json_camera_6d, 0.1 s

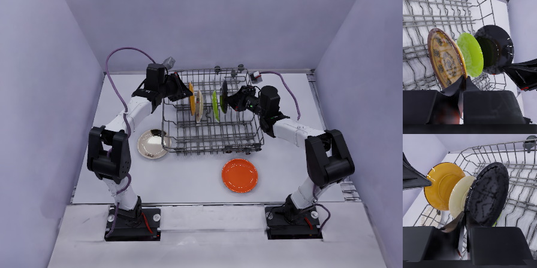R 109 -147 962, -68 -54 51, 68 -21 70, 5. L -50 -170 963, 60 -31 74, 73 -17 -66, 3. Camera 953, 0 -50 -87
{"right": {"position": [0.109, -0.147, 0.962], "rotation": [0.270, -0.819, -0.506, 0.685, -0.207, 0.699], "gripper": 0.005}, "left": {"position": [-0.050, -0.170, 0.963], "rotation": [-0.331, -0.935, -0.128, 0.729, -0.167, -0.664], "gripper": 0.003}}

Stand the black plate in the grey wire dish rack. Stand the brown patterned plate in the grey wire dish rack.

{"right": {"position": [0.109, -0.133, 0.999], "rotation": [0.251, -0.859, -0.446, 0.703, -0.155, 0.694], "gripper": 0.000}, "left": {"position": [-0.052, -0.156, 1.002], "rotation": [-0.327, -0.943, -0.063, 0.743, -0.215, -0.633], "gripper": 0.000}}
